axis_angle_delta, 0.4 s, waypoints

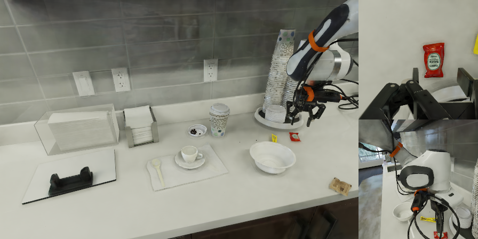R 464 -351 80, -1 0 -100, 86 50 -1, 57. Camera 219 508 527, 69 -54 -48, -64 -77 -5

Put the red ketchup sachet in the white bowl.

position: -0.5 1.5 -6.9; rotation: -0.09 -0.12 0.99 2.0; gripper: 5.7
